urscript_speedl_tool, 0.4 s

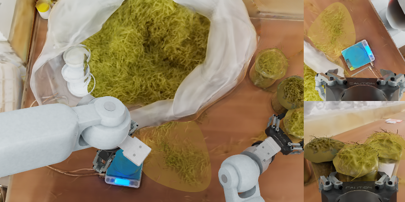R 432 1186 288, 73 44 53, 59 0 -81, 85. L -85 1039 185, 0 100 0, -58 0 -82, 101. Camera 1250, 0 96 29, 100 0 0

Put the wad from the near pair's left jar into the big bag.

speedl(in_tool([0.018, 0.000, -0.035, 0.00, 0.00, 0.00]), a=5) # right
rq_move(64) # right
speedl(in_tool([-0.001, -0.001, 0.000, 0.00, 0.00, 0.02]), a=5) # left
rq_move(0) # left
